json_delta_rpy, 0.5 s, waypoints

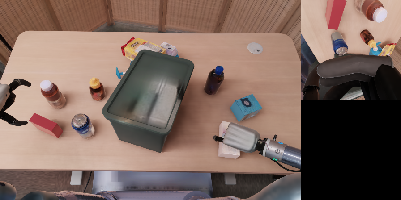R 287 -296 47, 12 -7 -99, 15 99 -5, 97, tips -35 70 130, -46 156 130, -46 75 91, -54 66 71, -70 67 55. L 304 376 266, 32 -46 -83, 94 1 35, 100, tips -2 66 138, 8 157 138, 18 75 88, 38 80 89, 57 85 83. Camera -1 -4 860, 48 1 -87, 3 -100 0

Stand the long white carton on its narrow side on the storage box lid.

{"right": {"position": {"x": -1.6, "y": 0.6, "z": -15.1}, "rotation": {"roll": 0.3, "pitch": 0.2, "yaw": -0.1}, "grip": 0.94, "thumb": {"thumb_x": 0.0, "thumb_y": -0.1, "thumb_z": 0.0}, "index": {"index_x": 0.0, "index_y": 0.2, "index_z": -0.1}}}
